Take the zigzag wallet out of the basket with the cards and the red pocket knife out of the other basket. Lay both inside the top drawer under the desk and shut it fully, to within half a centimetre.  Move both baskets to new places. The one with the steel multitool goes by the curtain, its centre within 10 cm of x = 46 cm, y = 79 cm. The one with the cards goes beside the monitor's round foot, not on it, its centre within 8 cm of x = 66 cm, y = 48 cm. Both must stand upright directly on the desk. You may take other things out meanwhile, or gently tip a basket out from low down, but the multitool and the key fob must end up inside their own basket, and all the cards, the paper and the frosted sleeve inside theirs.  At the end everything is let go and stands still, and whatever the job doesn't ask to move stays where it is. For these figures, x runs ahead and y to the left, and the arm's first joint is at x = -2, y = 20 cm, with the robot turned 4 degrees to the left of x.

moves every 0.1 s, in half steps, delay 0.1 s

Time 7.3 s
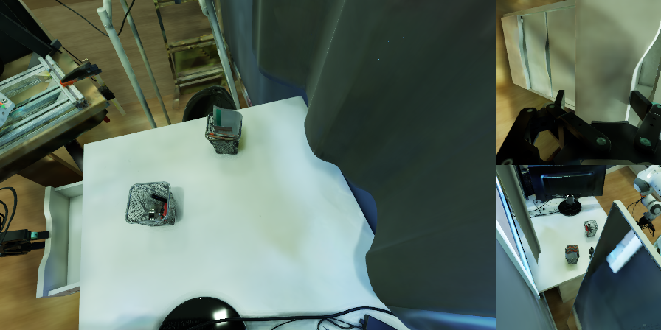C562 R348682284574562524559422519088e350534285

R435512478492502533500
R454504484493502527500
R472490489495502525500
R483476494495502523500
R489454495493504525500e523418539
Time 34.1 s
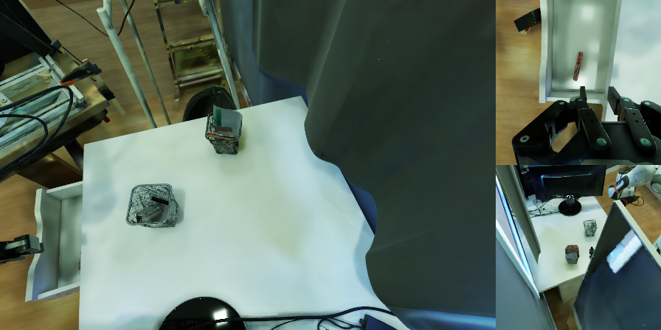C562 R383631272497599517592496538035e359483339

R633444596499458480500
R635454592501456480500
R638460587501456480500e479486511
R643458580501454480500
R647456576501454478500
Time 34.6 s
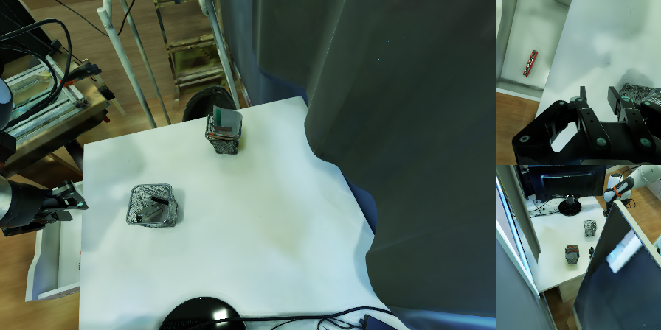C562 R408621292505598520579484560035e351476345

R649456574501454478500
R649456576503454479500
R651458577505454479500
R655460579505454479500
R657468577505454479500
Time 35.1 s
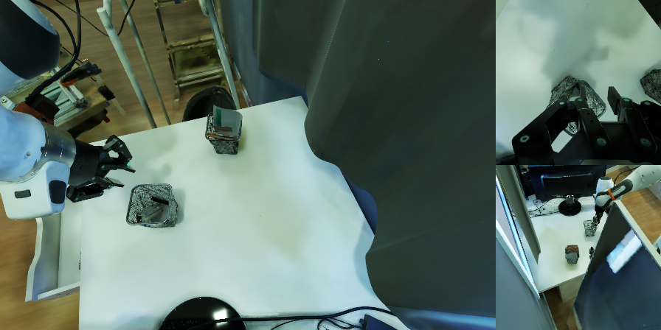C562 R434613309512596525556473578035e352477348

R659474576503454479500
R661478578504454481500
R663480578504454481500
R661490578505452479500e577564488
R661502576507452477500e582574481
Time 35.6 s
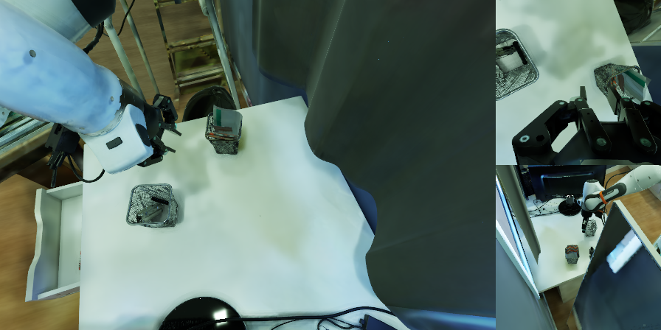C562 R461605326516593532528465589035e360482350

R626540554516466482500
R593574532523480487500
R558586509523490493500
R538584495522494495500
R529554492514496496500
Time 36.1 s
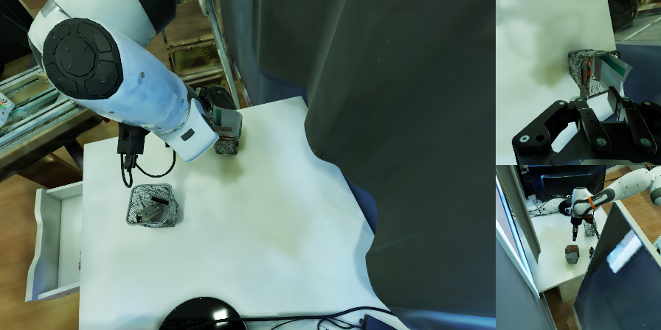C562 R477612337517588544510454588035e371492348

R528526496509498495500
R526504501505498495500
R523496503503498496500
R519496504
R516500500
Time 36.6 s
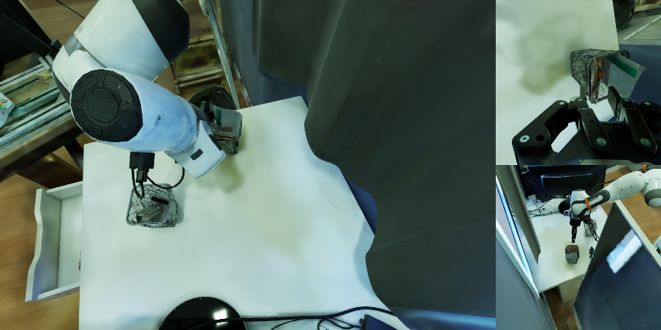C562 R478617336517586547509451587035e375497345

R512502498
R508506497
R504506498
R502504500
hold
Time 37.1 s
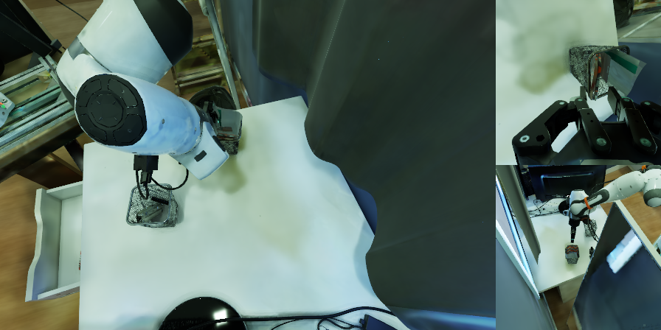C562 R480617336518586548508450586035e375498344

hold
hold
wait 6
R497510508
R498522516
R499532522
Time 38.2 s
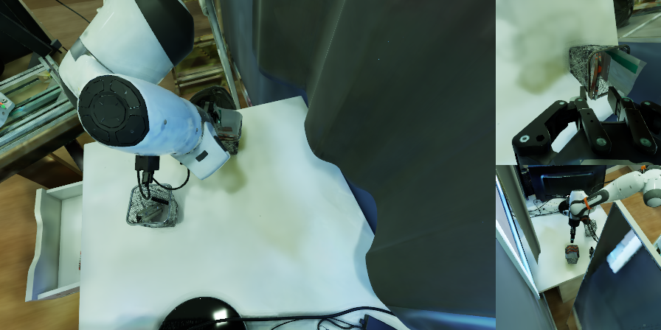C562 R480617336518586548508450586035e375498344

R499542524500502500500
R501544520
R502542516
R503532506496504497500
R504520501494504497500
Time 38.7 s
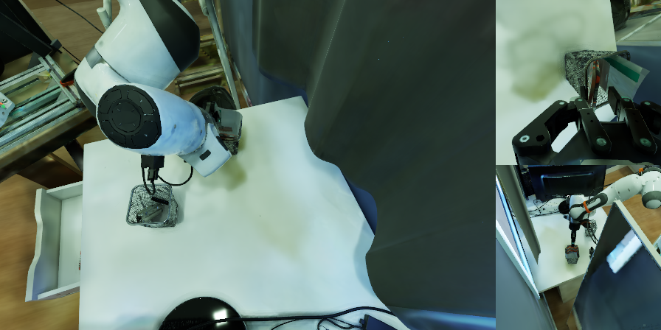C562 R480622341517585550509448585035e377500345

R504512498494502497500
R503508496494502497500
R503508496494502497500
R503508494494502497500
R499508496
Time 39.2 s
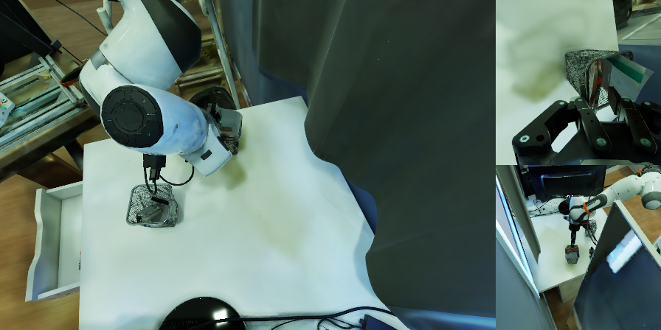C562 R480624341517585549509449585035e378501345

R498506498
R496504501
hold
hold
hold
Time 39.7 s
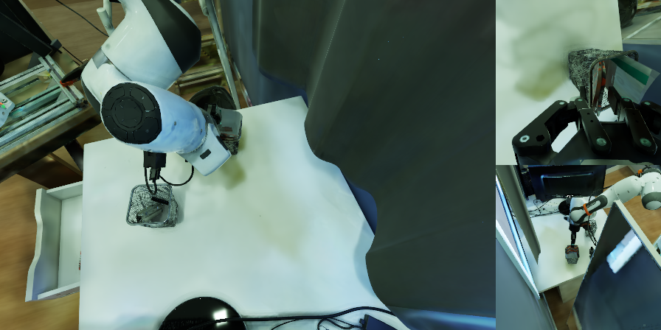C562 R480625341518586548509450586035e378501346

R500496500
R500496500
R500496500
R500496500
R500496500
hold
R501496504
R501494508
R499496508502498500466
R499498506502498500466
R499500506502500500469
R499500504500500500480
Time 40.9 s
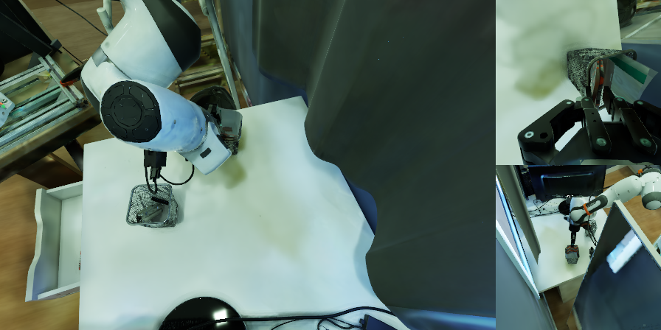C562 R481624341519586548508450586016e377501346

R497500504500500502489
R496502502500500502494
R494488499500500502494
R494474497500500502494
R493456491498500502494
R492440483494500503495
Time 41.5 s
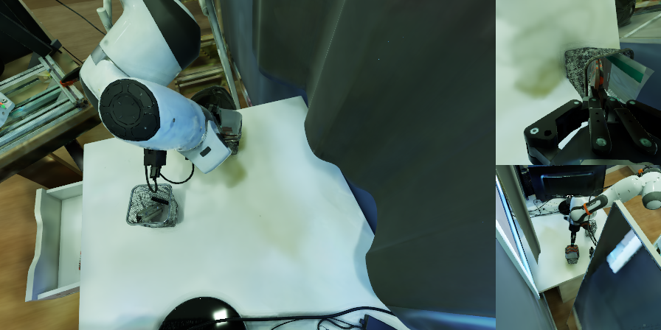C562 R481623342519586548508450586006e377500346

R488422473488500504495
R486410468485500506495
R485396474479500509495
R483386480475500509495
R484398488477500509495
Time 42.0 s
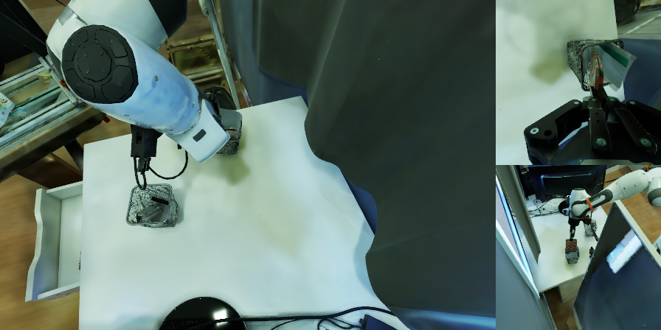C562 R482609337520589541507457590006e372493347

R483416492481502508495
R483450494489502509495
R483478492493502509495
R485496490497502508495
R487504490497502508495
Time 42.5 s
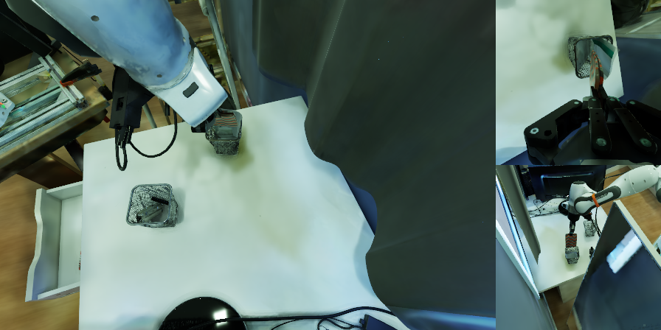C562 R481596336519592533507465594006e366487351

R489502491497502508495
R491500493497502506495
R496498497
R500496498
R500496500
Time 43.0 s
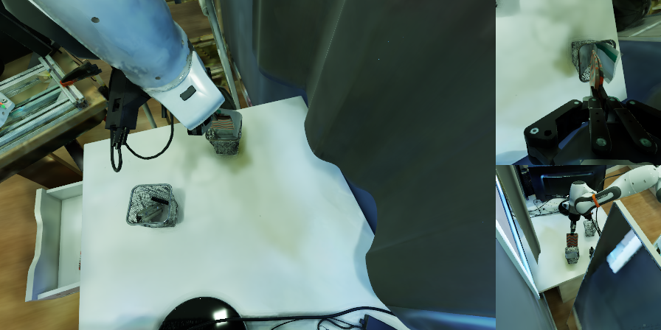C562 R480597335517593532509467594006e366487351

R502496500
R504496499
R504496499
R504498499
hold
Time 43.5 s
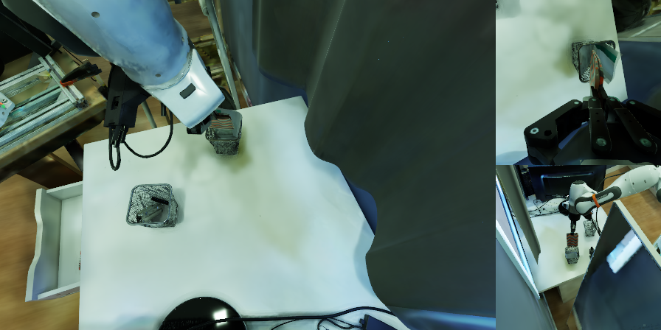C562 R480596335517593531509467594006e366487351

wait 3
R483504494502498500495
R464504486502496500495
R420508470502492500495
R376510458504486499495
R338510450506482499495
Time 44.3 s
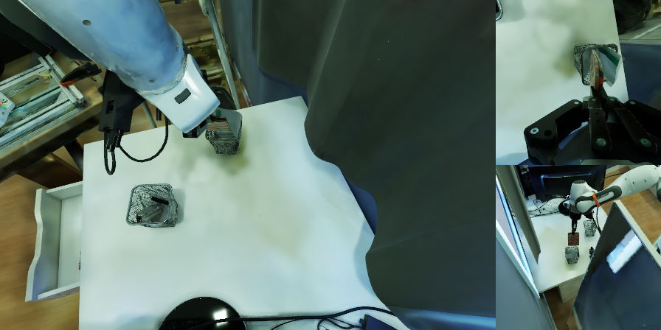C562 R476597333515594532508467594006e364485351

R318506447506480497495
R310504452508480497495
R307502456507478495495
R309502460507478495495
R309504460505478495495
